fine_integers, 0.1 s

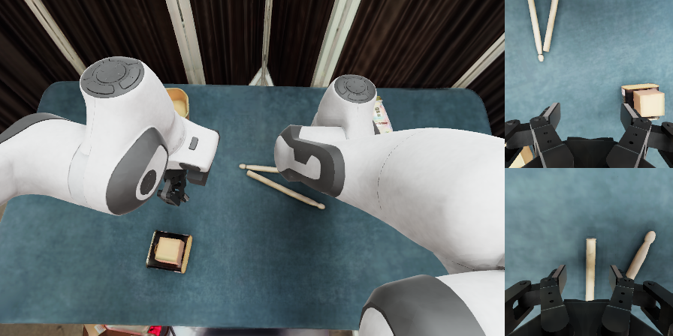R 540 -233 80, 0 2 -100, -100 8 0, 51. L 436 62 230, -2 -8 -100, -97 23 0, 70. Camera 223 -67 837, 37 0 -93, 1 -100 1
53959,-23289,8029,-21211,22995,155,5059,43573,6153,23016,19095,-24151,742,7039

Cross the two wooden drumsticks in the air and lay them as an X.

54069,-23004,7843,-21087,23153,141,5042,43692,5671,22726,19271,-23977,804,7039
